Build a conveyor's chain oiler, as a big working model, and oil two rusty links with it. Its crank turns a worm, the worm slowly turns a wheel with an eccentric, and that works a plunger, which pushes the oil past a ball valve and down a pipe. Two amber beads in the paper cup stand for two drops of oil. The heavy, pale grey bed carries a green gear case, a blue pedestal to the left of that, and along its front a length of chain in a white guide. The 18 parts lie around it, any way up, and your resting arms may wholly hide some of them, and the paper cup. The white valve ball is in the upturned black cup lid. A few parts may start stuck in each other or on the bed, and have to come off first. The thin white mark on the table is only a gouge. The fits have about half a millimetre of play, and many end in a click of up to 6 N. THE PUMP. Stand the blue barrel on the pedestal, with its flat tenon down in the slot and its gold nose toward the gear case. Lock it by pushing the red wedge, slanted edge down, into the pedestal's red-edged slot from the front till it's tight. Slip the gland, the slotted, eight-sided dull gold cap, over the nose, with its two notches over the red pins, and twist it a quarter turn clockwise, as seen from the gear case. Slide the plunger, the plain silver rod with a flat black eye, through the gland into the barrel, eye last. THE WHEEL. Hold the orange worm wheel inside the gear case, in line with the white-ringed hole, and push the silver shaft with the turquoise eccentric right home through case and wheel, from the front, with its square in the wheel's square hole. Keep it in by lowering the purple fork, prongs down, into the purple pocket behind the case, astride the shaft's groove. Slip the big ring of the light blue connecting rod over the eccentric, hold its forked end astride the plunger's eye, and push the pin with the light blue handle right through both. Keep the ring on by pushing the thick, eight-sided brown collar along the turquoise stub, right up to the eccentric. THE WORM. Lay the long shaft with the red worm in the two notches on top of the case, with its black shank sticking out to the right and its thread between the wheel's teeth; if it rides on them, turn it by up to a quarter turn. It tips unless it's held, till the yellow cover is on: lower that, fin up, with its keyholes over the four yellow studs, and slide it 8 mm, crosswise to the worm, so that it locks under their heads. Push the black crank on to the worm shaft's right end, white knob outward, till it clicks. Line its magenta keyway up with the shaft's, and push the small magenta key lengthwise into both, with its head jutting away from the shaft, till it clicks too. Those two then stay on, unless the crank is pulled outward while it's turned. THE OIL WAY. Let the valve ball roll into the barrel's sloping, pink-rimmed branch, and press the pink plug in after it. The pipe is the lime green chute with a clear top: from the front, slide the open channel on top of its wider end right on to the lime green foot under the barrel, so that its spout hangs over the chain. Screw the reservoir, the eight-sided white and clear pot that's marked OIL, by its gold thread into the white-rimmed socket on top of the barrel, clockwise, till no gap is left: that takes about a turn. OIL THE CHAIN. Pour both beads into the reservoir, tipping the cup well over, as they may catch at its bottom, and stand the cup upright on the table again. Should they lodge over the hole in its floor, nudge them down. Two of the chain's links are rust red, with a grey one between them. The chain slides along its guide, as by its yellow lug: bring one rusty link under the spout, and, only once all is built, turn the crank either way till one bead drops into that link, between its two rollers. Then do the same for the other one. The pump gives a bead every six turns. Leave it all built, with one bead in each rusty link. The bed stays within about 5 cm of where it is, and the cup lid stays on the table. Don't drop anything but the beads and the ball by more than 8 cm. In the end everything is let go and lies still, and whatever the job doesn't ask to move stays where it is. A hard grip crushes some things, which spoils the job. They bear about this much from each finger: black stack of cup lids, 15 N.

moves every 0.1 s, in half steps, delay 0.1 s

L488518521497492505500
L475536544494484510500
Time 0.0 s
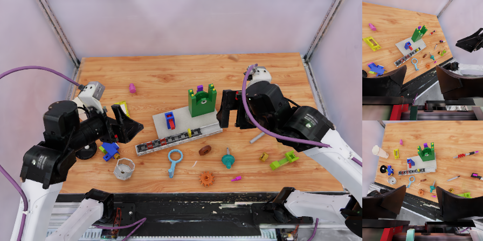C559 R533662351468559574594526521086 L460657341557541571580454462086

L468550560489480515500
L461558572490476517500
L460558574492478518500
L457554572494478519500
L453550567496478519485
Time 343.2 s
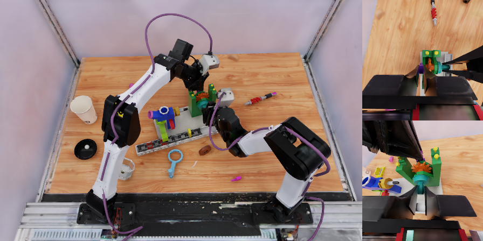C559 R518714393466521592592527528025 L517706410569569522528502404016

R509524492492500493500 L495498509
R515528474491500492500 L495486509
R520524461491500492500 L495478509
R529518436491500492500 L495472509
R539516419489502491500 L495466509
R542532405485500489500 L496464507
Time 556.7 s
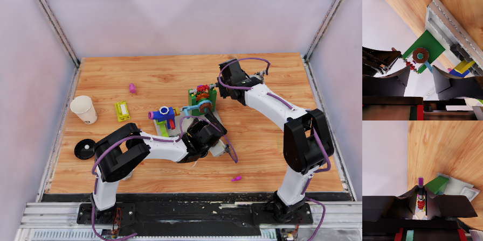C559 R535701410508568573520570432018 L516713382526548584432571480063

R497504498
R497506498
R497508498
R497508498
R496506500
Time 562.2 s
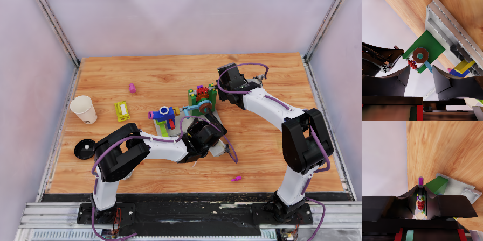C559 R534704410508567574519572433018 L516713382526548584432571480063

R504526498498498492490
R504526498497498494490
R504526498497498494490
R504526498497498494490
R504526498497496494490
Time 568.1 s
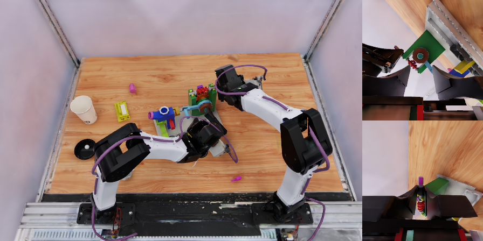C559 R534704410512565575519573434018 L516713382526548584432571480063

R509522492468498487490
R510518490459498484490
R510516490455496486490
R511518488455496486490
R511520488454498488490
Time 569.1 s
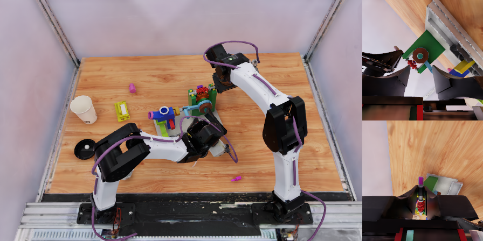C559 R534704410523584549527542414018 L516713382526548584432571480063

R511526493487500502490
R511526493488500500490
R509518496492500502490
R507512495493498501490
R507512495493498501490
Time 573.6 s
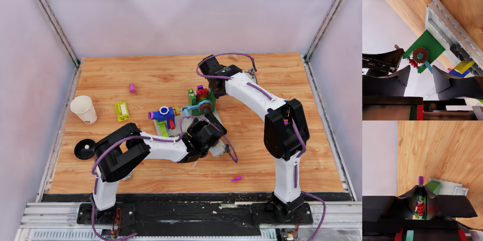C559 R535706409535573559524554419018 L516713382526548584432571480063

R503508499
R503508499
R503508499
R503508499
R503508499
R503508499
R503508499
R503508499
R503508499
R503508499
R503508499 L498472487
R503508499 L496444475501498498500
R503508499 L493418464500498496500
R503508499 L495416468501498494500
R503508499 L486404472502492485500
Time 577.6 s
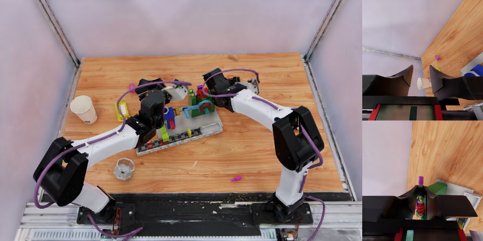C559 R535704409531557576521574436018 L464680396495516599549587489047

R501516503532502513490 L446464513522482437500
R501518503532502513490 L447460512524484438500
R501518503531502515490 L448460510524484438500
R502520505527494517490 L448460510525484439500
R502522508523486520490 L448464507525486439500
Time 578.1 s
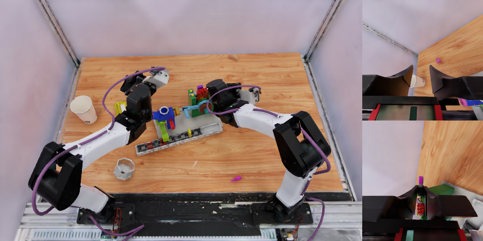C559 R535703409529541587516587454018 L452676399484509598573568506047

R501522510513476521490 L448468507527486440500
R500522509502468517490 L448472507527486440500
R494520506490462513490 L449482508527488440500
R495518504483458509490 L449492508527488440500
R496516500477468501490 L448516510525490439500
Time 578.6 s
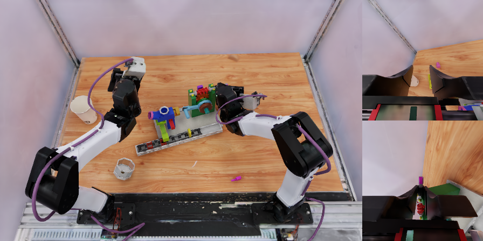C559 R535705410516535592508593464018 L440673402472504596588541524047

R497516498471476495490 L449534513524490438500
R497514498474484492490 L464556512516496447500
R499514497478486494490 L478572511509500455500
R499514497484486496490 L493588512502504464500
R499514497486488497490 L501566510501506473500
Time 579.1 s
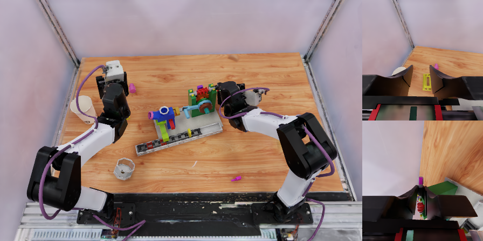C559 R535705410510542590510590457018 L429683403464506593593514535047

R499514497486488497490 L503564506498506478500
R499514497488488498490 L505564503499508481500
R503514499488488498490 L502580501496506482500
R501514498488488498490 L502568501495506484500
R501514498488488498490 L502566501497506485500
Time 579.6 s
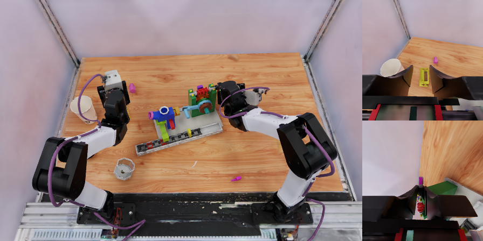C559 R535705410510542590511590457018 L428698403465515593594508534047

R501514498488488498490 L501562503500506484500
R501514498488488498490 L499574502497504485500
R501514498488488498490 L499564502496504486500
R499514497488488498490 L502550504501504487500
R501514498488488498490 L502534508507504488500
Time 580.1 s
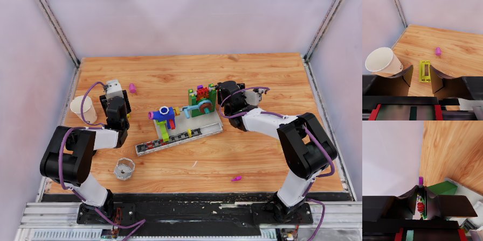C559 R535705410510542590511590457018 L426713402467524591594506533047

R501514498488488498490 L501534510506504490500
R501514498488488498490 L501534507505504491500
R501514498488488498490 L502522508505504491500
R501514498488488498490 L503514506507504492500
R501514498488488498490 L503512506507502492500
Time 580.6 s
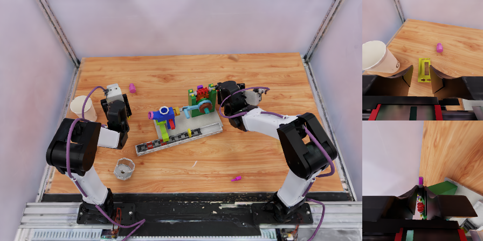C559 R535705410510542590511590457018 L425720403468526591595504532047

R499514497488488498490 L502514504507502492500
R499514497488488498490 L501516503504502493500
R501514498488488498490 L501516503504502493500
R501514498488488498490 L501508503504502493500
R501514498488488498490 L503504502504502493500
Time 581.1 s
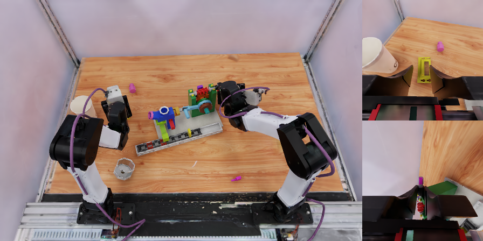C559 R535705410510542590511590457018 L425723403468526591595503532047

R501514498488488498490 L503500502506502494500
R501514498488488498490 L503498502506502494500
R501514498488488498490 L503500502505502496500
R501514498488488498490 L504500500503502495500
R501514498488488498490
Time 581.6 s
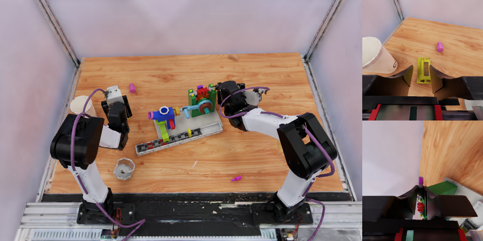C559 R535705410510542590511590457018 L425723404469525592595502532047

R501514498488488498490
R499514497488488498490
R499514497488488498490
R499514497488488498490
R501514498488488498490
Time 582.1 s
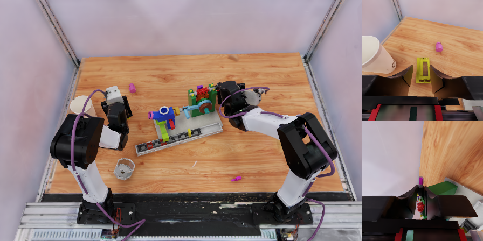C559 R535705410510542590511590457018 L426723404470525592595500531047

R501514498488488498490
R504516498477496492490 L496512511496500500478
R503520495470502488490 L494522519494500499478
R505522496468506484490 L491526525494500499484
R507524495463504484490 L496522528
R507526495463504484490 L502508529
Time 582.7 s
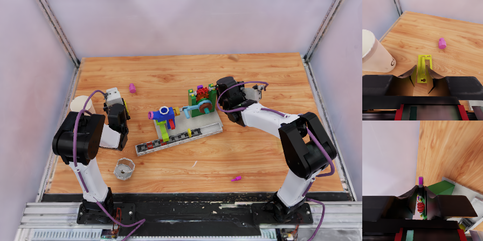C559 R535705410514549586514585449018 L424729404469529591595501532026

R507526495462500486490 L505502528
R507528495471500490490 L504490525507500499500
R507526495473500491490 L503486527510500499500
R507526495473500491490 L502486529510500499500
R507524495468500491490 L502492529510500499500
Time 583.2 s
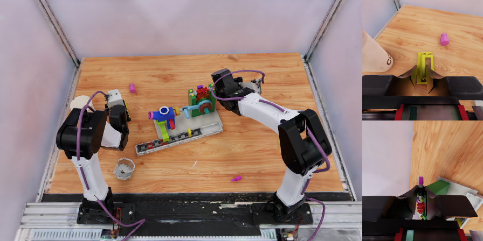C559 R535704410519560578520575437018 L424733404470531590595502531026

R509524496470500492490 L502494529507500499500
R509524496475498495490 L502492524507500499500
R507524495483498497490 L503492520
R507524495488498500490 L502492517
R507524495488498500490 L502492517
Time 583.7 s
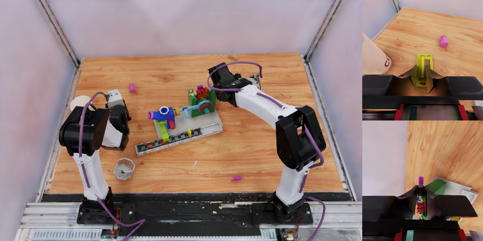C559 R535704410522566572522568430018 L424733406470529591595500531026

R507524495488498500490 L502492517
R507524495488498500490 L501492514
R507524495488498500490 L501494510
R507524495488498500490 L500498504
R507524495488498500490
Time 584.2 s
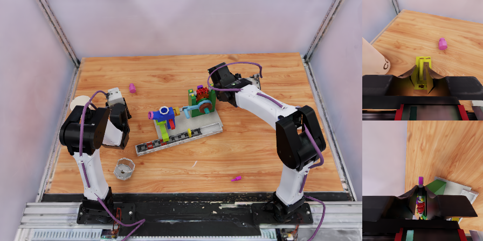C559 R535704410522566572522568430018 L424732408470527591595500531026

R506524497488498500490
R506524497488498500490 L499504497
R508524498488498500490 L499504497
R508524498490498501490
R506524497490498501490
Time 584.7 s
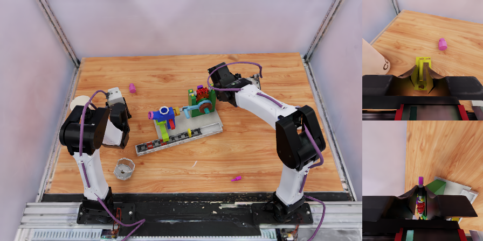C559 R535704410523566571522568430018 L424732408470528591595500531026

R508524498490498501490
R506524497490498501490
R508526491481500496490 L501504498
R506528485474502492490 L504506498
R507528483475502491490 L504506498
R508526486474500492490 L503502499
R507520488476498493490 L504498500
R506518490473498494490 L504498500500500500475
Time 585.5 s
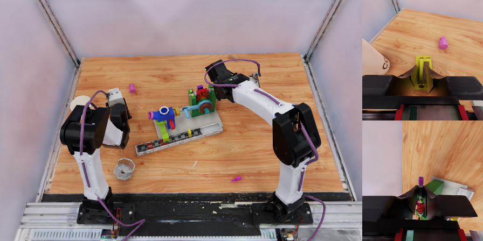C559 R535706410526571566522562425018 L424733408470528591595500531026

R506516494475498495490 L504498500500500500474
R506516494480498498490 L503500499500502500483
R506516494484498500490 L501502498500500500493
R506516494487498502490 L501502498500500500493
R506516494489498503490 L502502497500500500493
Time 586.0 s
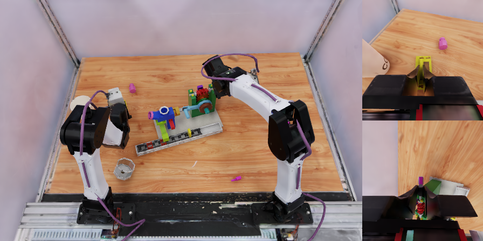C559 R535706410529574561524556420018 L424733408470528591595500531008

R506516494490498501490
R506516494490498501490
R506516494490498501490
R506516494490498501490
R506516494490498501490
R506516494490498501490
R506516494490498501490
R506516494489498503490
R506516494489498503490
R506516494490498501490
R506516494490498501490
R506516494490498501490
R506516494489498503490
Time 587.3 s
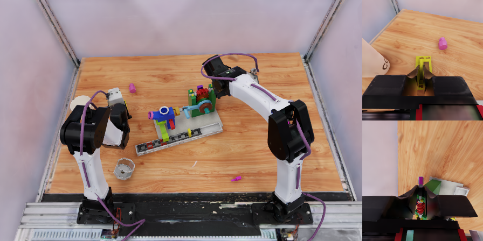C559 R535706410529574560524555420018 L424733408470528591595500531008

R506516494490498501490
R506516494490498501490
R506516494490498501490
R506516494490498501490
R506516494490498501490 L500484500
R506516494490498501490 L500468500
R506516494490498501490 L499450497
R506516494490498501490 L500434500
R506516494490498501490 L523422516502512501493
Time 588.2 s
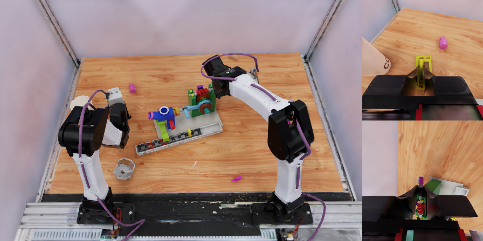C559 R535706410529574560524555420018 L424731407470530591595501531008

R506514494490498501490 L546422528502522504493
R506516494490498501490 L565428539502532505493
R506516494490498501490 L581418548504540505493
R506516494490498501490 L587406549508544507493
R506514494492498502490 L582402546509542508493
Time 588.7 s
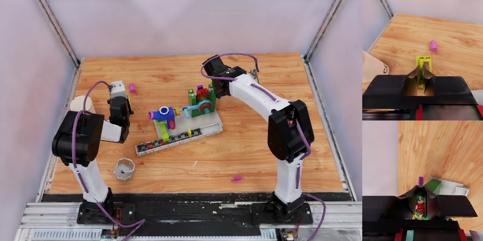C559 R535706410529574560524555420018 L431724409480532593598502521008

R506516494490498501490 L585396541510544506493
R506516494489498503490 L588396536509546508493
R506516494490498501490 L584398531509542508493
R506516494490498501490 L586392526512544507493
R506516494490498501490 L589390521512546507493
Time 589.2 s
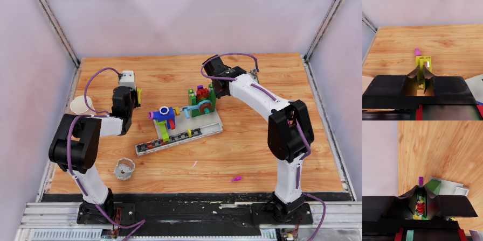C559 R535706410529574560524555420018 L444715414500532595600504499008

R506516494490498501490 L582396517512544507493
R506516494489498503490 L585390511515544506493
R506516494490498501490 L589388509515546506493
R506516494490498501490 L582392505516544504493
R506516494490498501490 L585388500516546504493
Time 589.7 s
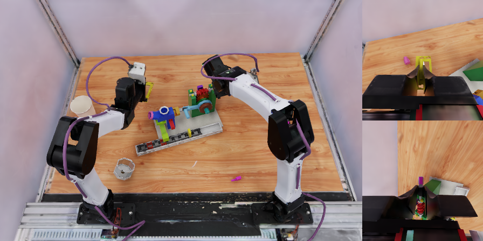C559 R535706410529574560524555420018 L457706416520532593597507477008

R506516494490498501490 L586384494516548504493
R506516494490498501490 L578392491516544504493
R506516494494498503490 L586386486517546503493
R505514496495498504490 L587388480517550503493
R505516496 L574396482516544500493
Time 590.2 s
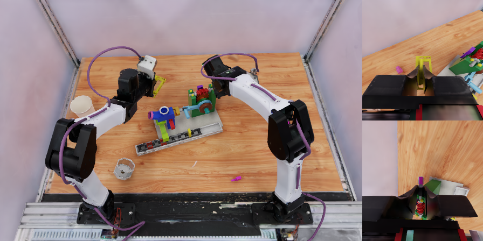C559 R535706410529574560524555420018 L469697415540531586589509455008

R505516496500498504490 L580394476516548500493
R503516495503498506490 L583394471517550498493
R503516495502498505490 L572400474517544498493
R503514495502496504490 L579402469517548498493
R503514495502496504490 L581408466515552497493
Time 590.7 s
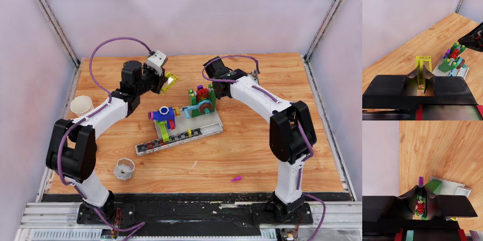C559 R535706410528573562523558422018 L482689412559530575577509436008

R503514495 L592416463512558495493
R503514495 L598426461510564494493
R503516495 L599460464503564495493
R503516495 L593492465496564495493
R503516495 L585520472491562492493
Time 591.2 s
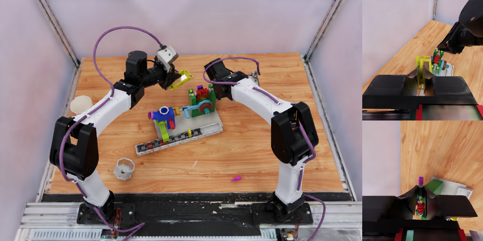C559 R535706410527571564522560424018 L496682407579527555555508417008

R503516495 L573528477489556491493
R503516495 L559518481493548489493
R503514495 L555500488499534490493
R503514495 L552478493505524491493
R503516495 L554464498511518493493
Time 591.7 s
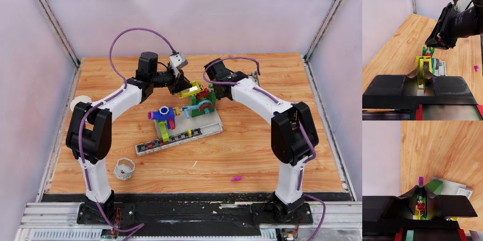C559 R535706410527571564522560424018 L505694406589531533535496407008

R503514495 L551466499511514493493
R503516495 L542470503511510493493
R503514495 L528468504510508494493
R503516495 L527472506508506493493
R503514495 L527474506507506495493
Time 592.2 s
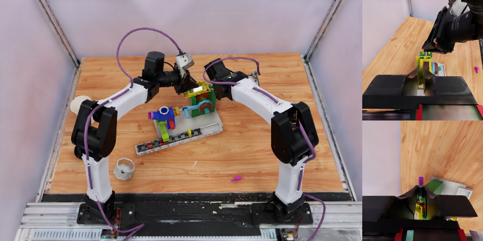C559 R535706410527571565522560424018 L511694406591529529531497405008

R503516495 L528478507507506495493
R503516495 L530480508507506495493
R503516495 L525474509507504495493
R503514495 L521474507506504497493
R503516495 L517474507506502497493
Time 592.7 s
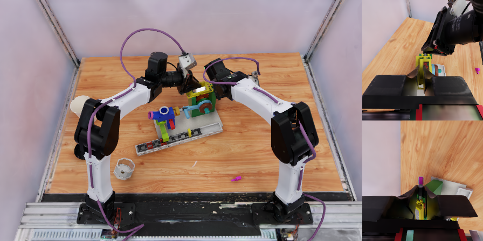C559 R535706410527571565522560424018 L514695406592528528530497405008

R503516495 L517474507506502497493
R503514495 L517474507506502497493
R503514495 L517474507506502497493
R503516495 L515474506506502497493
R503514495 L515476506509502496493
R503516495 L515474506509502496493
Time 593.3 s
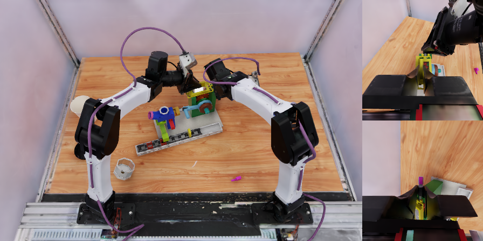C559 R535706410527571565522560424018 L514695406592529528530496405008

R503516495 L515476506509502496493
R503516495 L515474506510502494493
R503514495 L515476506510502494493
R503514495 L515476506510502494493
R503516495 L515476506510502494493
R503516495 L515476506510502494493
R503514495 L515476506510502494493
R503514495 L502476504508504498493
R503514495 L494478503509504500493
R503514495 L492478502508504502493
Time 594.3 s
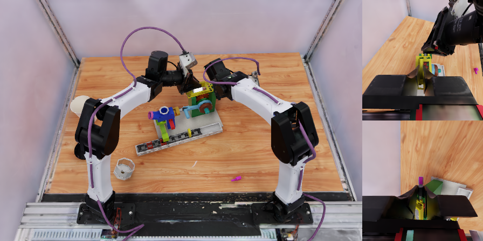C559 R535706410527571565522560424018 L514695406591529528530495405008

R503514495 L497474501506504501493
R503516495 L502472501507504499493
R503516495 L505476503507504499493
R503516495 L507488499
R503514495 L510498499
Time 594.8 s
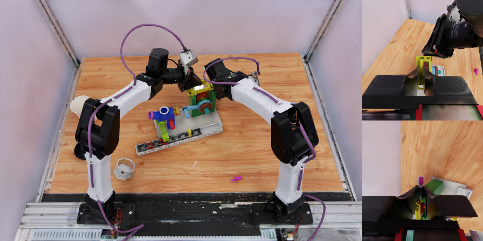C559 R535706410527571565522560424018 L515692407592528528529498404008

R503514495 L509502500
R503514495 L504500500
R503516495 L499494502
R503514495 L495490502
R503516495 L493488501
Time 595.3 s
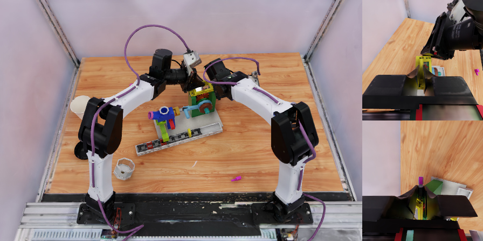C559 R535706410527571565522561424018 L517694407592529527529497404008

R503514495 L493490501
R503516495 L493490501
R503516495 L493490501
R503516495 L493490501
R503514495 L494492499
R503516495 L495492497
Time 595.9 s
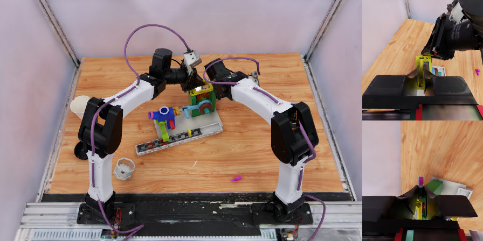C559 R535706410527571565522561424018 L517694407592529527528499404008

R503516495 L498492496
R503516495 L499492497
R503514495 L499490497
R503514495 L499490497
R503514495 L501490498
R503514495 L503490499
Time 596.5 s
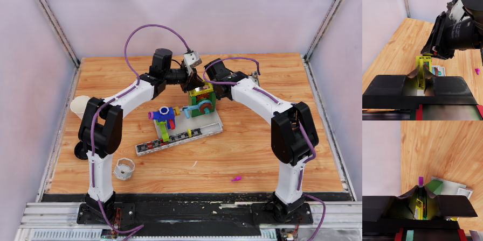C559 R535706410527571565522561424018 L517694407592530526528498404008

R503516495 L503490499
R503516495 L503490502501502498493
R503516495 L502492501
R503514495 L503494499
R503514495
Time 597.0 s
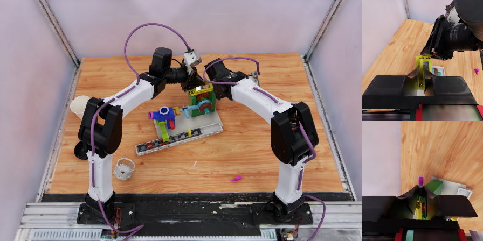C559 R535706410527571565522561424018 L517693407592529526527498404008

R503516495
R503514495
R503514495
R503516495
R503516495
R503516495
R503514495
R503514495
R503516495
R503516495
R503514495 L500502504
R503514495 L499506506502500501493
R503516495 L499508506
R503516495 L499512506
R503514495 L499516506
R503514495 L499518506
